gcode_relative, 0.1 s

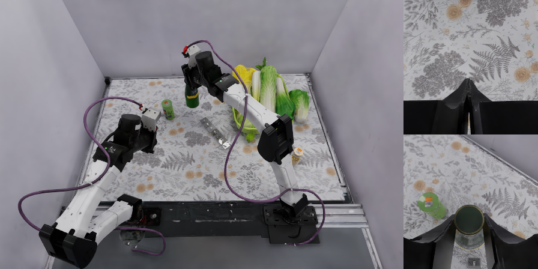R 500 84 258, 73 56 -39, 61 -79 2, 30. L 238 212 194, 69 -31 -66, -42 -91 0, 0. Camera -197 11 943, 52 3 -85, 0 -100 -3

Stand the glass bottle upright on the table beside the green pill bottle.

T1 G91 G1 X0.5 Y0.6 Z-9.6 A0.2 B-0.3 C0.1 S0.0
